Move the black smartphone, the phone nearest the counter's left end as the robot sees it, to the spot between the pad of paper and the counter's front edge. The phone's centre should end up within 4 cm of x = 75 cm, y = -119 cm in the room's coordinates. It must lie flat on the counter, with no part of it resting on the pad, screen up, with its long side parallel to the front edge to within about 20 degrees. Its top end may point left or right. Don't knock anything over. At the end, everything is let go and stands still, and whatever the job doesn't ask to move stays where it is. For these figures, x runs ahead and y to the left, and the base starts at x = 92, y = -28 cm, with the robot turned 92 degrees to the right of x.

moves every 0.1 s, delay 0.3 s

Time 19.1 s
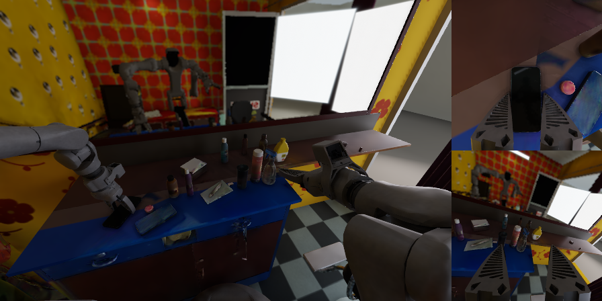C530 R560578361497538592594471515119e545602230 L385652375503598517598500482083e391518296 E500530

L500500500500500500460
hold
hold
hold
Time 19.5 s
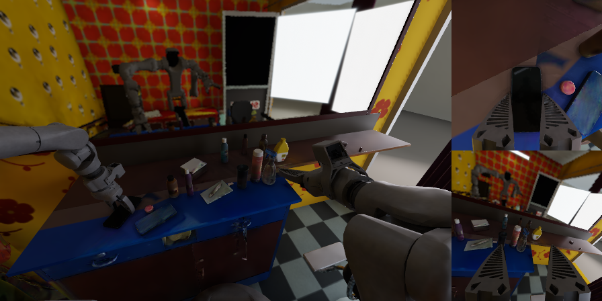C530 R560578361497538592594471515119e545602230 L385652375503598517598500482078e391518296 E500530

hold
L501496499
L502491499
L511483496
L519477495500502500490
L533476491500510500490
L542477488500516501490
L547481489500522501490
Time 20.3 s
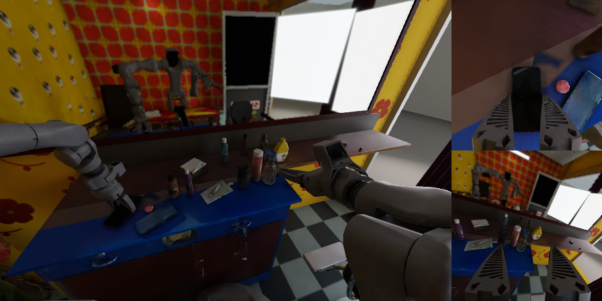C530 R560578361497538592594471515119e545602230 L387649375503598517598500482078e390517294 E500530

L547484489500524501490
L549487490500525500490
L549489491500525500490
L551491495501525500490
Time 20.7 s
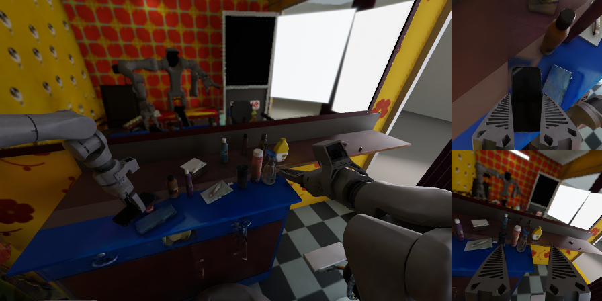C530 R560578361497538592594471515119e545602230 L405641370507599515591500458078e387513290 E500530

L553491498501525500490
L554493499501525500490
L556494501501526500490
L561495505501525500490
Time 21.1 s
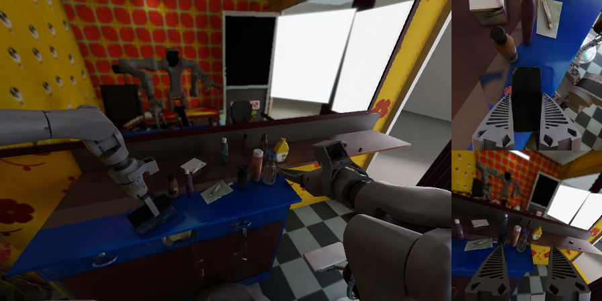C530 R560579361497538592594471515119e545602230 L425638366512599511571499430078e389510293 E500530

L566496508501525500490
L568499512501520500490
L568502516501515500490
L569506515500508500490e544516533
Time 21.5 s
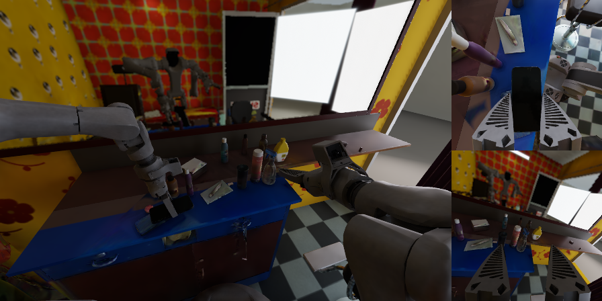C530 R560579361497538592594471515119e545602230 L448636366516599507543499410078e397508302 E500530

L568509512500503500490e545522530
L551518505
L542519504
L526516503
